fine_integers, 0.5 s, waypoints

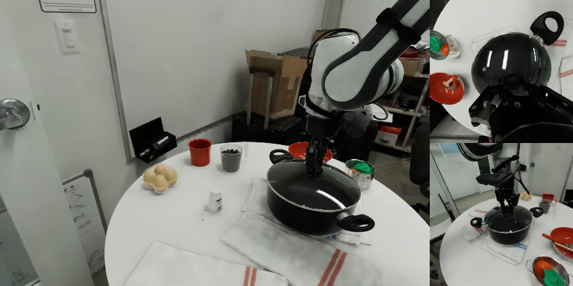R 576 -124 144, -5 2 -100, 2 100 2, 47. Camera 453 513 525, 52 -73 -45, -81 -59 1
57559,-12430,14420,-252,-30902,-254,4704

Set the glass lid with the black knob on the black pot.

57577,-12450,13962,-256,-30909,-241,6552
